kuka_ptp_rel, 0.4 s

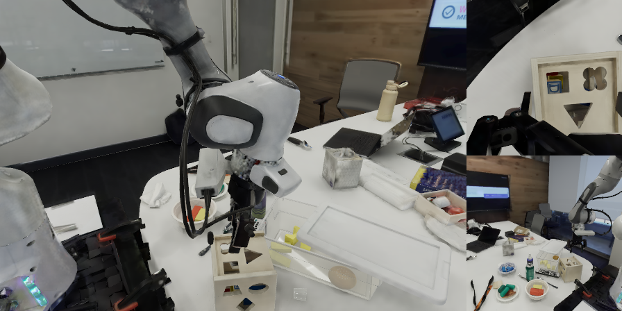R joints -51 11 29 -147 -2 144 8, 370 -119 222, -19 16 -97, 48 88 5, 88. Camera 136 -520 645, 46 77 -44, 86 -52 -1

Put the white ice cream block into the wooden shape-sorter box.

PTP_REL {A1 0.10, A2 0.11, A3 -0.05, A4 0.12, A5 -0.09, A6 0.02, A7 0.12}
GRIP(88.0)
